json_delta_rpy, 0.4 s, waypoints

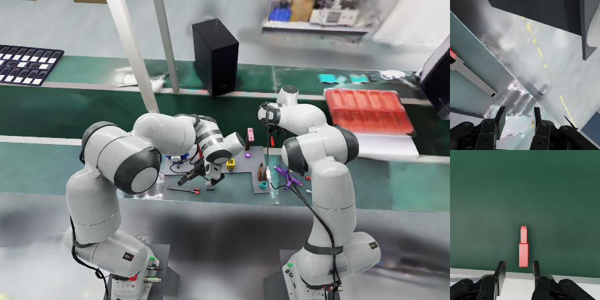R 683 -266 61, 1 1 -100, 6 -100 -1, 38. L 333 191 150, -25 70 -67, -66 39 64, 39. Camera -132 6 1185, 53 0 -85, 4 -100 2

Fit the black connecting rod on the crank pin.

{"right": {"position": {"x": -0.5, "y": -3.2, "z": -12.3}, "rotation": {"roll": -0.3, "pitch": 0.4, "yaw": -0.2}}, "left": {"position": {"x": -9.6, "y": 21.5, "z": -28.0}, "rotation": {"roll": -30.0, "pitch": 7.0, "yaw": 21.3}, "grip": 0.44}}
